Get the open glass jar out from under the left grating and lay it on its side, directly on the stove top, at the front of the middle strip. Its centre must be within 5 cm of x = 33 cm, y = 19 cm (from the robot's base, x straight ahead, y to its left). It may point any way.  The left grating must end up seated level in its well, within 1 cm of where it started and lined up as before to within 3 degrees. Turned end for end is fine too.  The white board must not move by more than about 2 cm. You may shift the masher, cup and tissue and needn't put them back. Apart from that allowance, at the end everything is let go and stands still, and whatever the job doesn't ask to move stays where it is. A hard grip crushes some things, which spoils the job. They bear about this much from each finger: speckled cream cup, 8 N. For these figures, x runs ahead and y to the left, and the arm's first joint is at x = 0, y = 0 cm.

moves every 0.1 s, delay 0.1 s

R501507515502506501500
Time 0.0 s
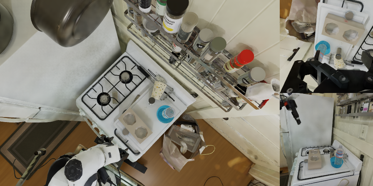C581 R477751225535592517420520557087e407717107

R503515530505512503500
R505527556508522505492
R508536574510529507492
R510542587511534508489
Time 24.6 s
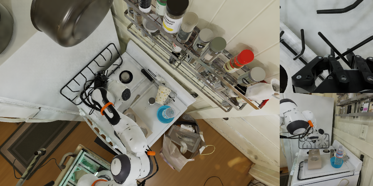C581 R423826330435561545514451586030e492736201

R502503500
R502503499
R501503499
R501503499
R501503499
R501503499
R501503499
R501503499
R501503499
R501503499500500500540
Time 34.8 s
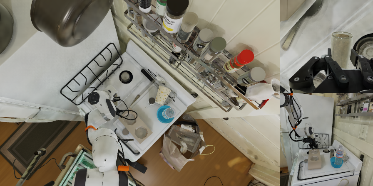C581 R456840291518598510402518495042e462707191

R499503502
R500503502
R500502502
R501501502
R501500502
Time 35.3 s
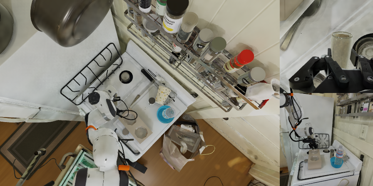C581 R455841291517598510402517495042e463707191

R501499502
R501499502
R500499502
hold
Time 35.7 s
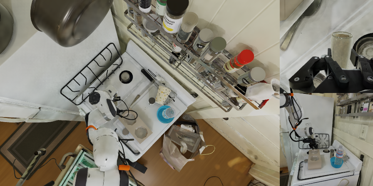C581 R455841292517598510402517495042e463708191

hold
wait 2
R495498490500507501490
R491496481501514502490
R486493470502521504490
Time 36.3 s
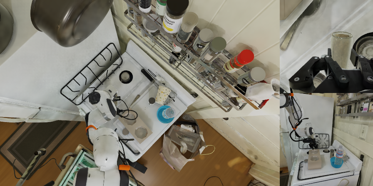C581 R455841292516598510401516497042e462707191

R483490461502525503490
R483486455503527502490
R485484452503529501490
R487485449503529501490
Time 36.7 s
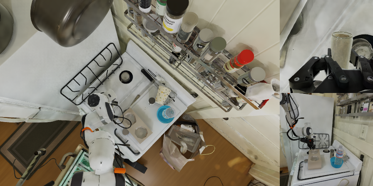C581 R448840285510599508402509518042e458704187

R490486447503530500490
R492488444503530500490
R494490441502529499490
R500493453502522497490
